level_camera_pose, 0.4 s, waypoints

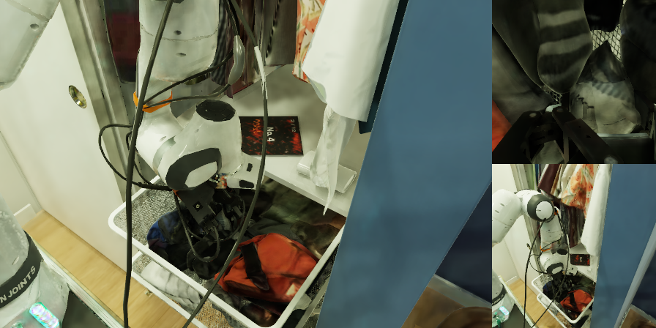R -43 796 614, 4 100 6, -55 -2 83, 63. Camera 653, 0 70 71, 100 0 0
R489699403504600506445498583063

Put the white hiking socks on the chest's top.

R488699402503600505445498584083
